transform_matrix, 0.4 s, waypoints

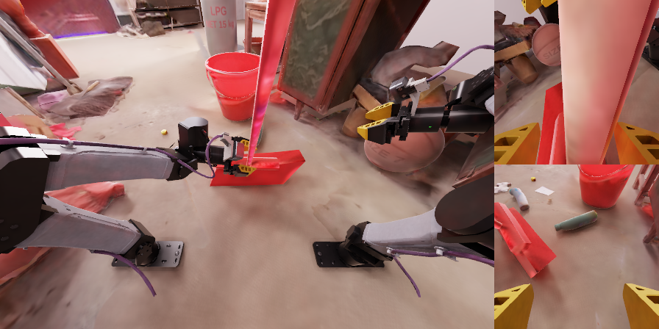R 286 -332 298, 59 66 -47, 77 -63 8, 70. L 231 -11 198, 3 -98 -17, -91 4 -41, 57. Camera -77 9 549, 63 -1 -78, 0 -100 1
right matrix: 0.243 0.769 0.591 0.286 0.407 -0.634 0.658 -0.332 0.881 0.081 -0.467 0.298; gripper: 0.070
left matrix: -0.412 -0.911 0.032 0.231 -0.170 0.043 -0.985 -0.011 0.895 -0.411 -0.172 0.198; gripper: 0.057

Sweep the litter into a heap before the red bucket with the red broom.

right matrix: 0.310 0.769 0.559 0.275 0.358 -0.639 0.681 -0.324 0.881 -0.011 -0.473 0.295
left matrix: -0.412 -0.911 0.032 0.232 -0.166 0.041 -0.985 -0.012 0.896 -0.411 -0.168 0.198; gripper: 0.056
